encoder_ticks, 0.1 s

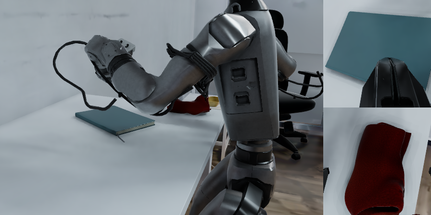R joints 28 -27 -52 -41 15 53 63, 141 -296 102, 67 20 -71, 28 -96 -1, 82. L joints -55 33 -24 -3 4 25 -72, 308 -13 142, 10 -78 -62, -93 15 -35, 0. Camera -73 788 334, 29 -92 -28, -95 -31 3
2367,1744,1452,1584,2218,2652,2765,82,1427,2423,1778,2016,2090,2328,1225,0

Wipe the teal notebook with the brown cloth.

2358,1744,1462,1582,2214,2663,2753,82,1424,2422,1775,2027,2094,2315,1227,0
